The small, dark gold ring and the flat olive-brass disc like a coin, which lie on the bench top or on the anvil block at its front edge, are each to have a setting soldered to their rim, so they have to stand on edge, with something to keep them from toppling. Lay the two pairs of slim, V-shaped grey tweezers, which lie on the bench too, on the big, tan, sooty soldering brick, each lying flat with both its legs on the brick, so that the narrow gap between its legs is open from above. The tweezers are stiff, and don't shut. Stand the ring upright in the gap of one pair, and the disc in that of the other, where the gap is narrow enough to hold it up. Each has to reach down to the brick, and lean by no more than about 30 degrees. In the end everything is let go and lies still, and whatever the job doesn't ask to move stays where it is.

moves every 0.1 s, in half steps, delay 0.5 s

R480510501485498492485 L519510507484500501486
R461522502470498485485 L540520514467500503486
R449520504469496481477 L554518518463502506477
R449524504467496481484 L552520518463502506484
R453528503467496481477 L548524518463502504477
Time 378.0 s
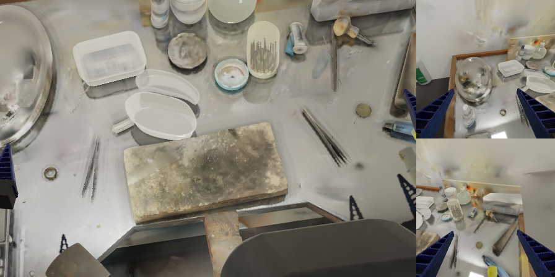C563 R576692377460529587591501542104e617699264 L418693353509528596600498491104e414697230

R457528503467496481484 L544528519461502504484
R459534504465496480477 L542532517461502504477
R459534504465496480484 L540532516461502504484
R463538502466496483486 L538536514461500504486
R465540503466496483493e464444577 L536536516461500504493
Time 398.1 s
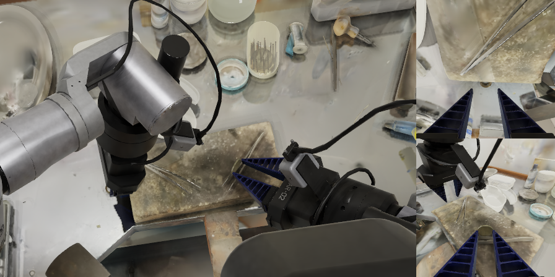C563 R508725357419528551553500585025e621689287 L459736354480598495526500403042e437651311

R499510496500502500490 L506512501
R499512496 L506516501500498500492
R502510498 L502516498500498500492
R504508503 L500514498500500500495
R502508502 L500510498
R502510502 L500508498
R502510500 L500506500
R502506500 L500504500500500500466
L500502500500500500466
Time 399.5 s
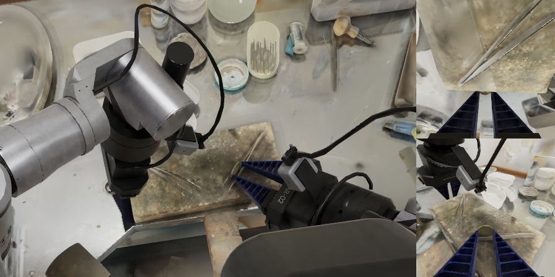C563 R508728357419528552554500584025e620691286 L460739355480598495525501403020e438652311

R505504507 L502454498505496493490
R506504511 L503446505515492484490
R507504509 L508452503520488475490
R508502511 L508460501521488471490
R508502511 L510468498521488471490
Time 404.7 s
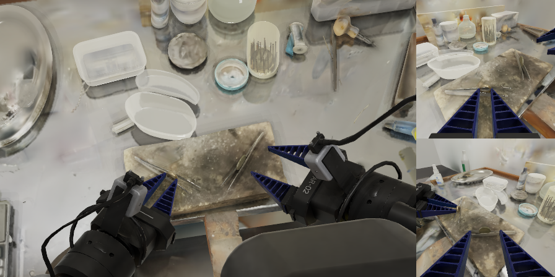C563 R516720357420529552555500584047e627681285 L483729356548527583586501450019e408694248

R498494500
R498494500
R498496500
R498496500
R498496500
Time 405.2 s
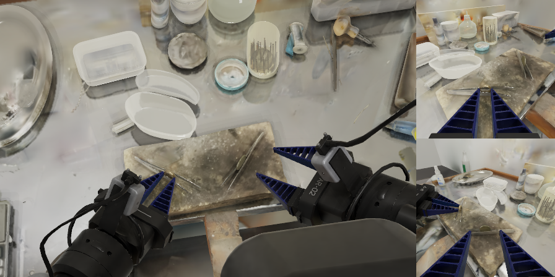C563 R518718356420529552555500584047e629679284 L482730356548527583586501450019e408694248

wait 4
L500500500500500500514
L500500500500500500512
L500500500500500500509
hold
hold
hold
L495474491500500500511
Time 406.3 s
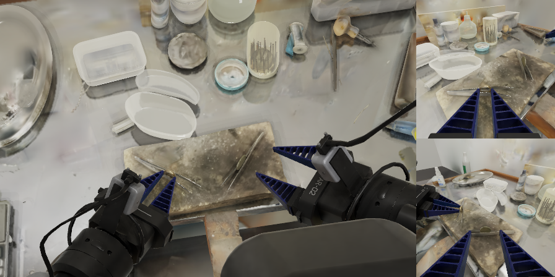C563 R518717356420528552554500584047e629679284 L483730356548527583586501450029e407693248

L491448482500500500511
L481436465502500500516
L473440449500500500511
L483466467500500500506
L496488489
hold
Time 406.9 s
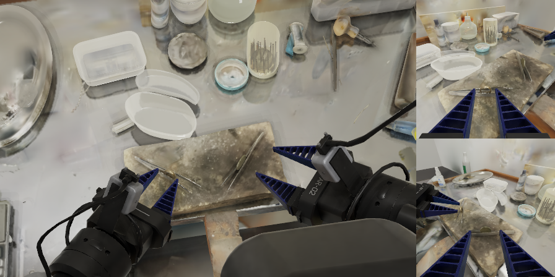C563 R517717356419528552554500584047e629679284 L481725355548527583587501450040e405690247

hold
hold
hold
hold
hold
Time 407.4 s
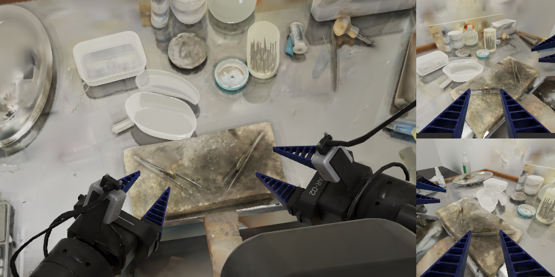C563 R517717356419528552554500584047e629679284 L478717349548527583587501450050e401683242

hold
hold
hold
hold
hold
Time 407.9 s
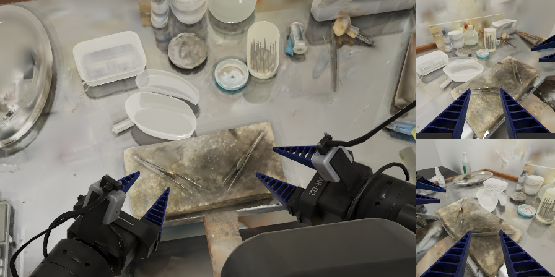C563 R517717356419528552554500584047e629679284 L478717349548527583587501450050e401683242

hold
hold
hold
hold
hold
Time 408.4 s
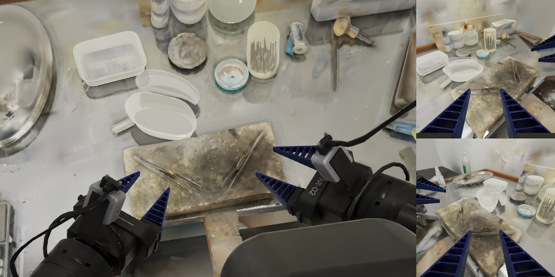C563 R517717356419528552554500584047e629679284 L478717349548527583587501450050e401683242

done
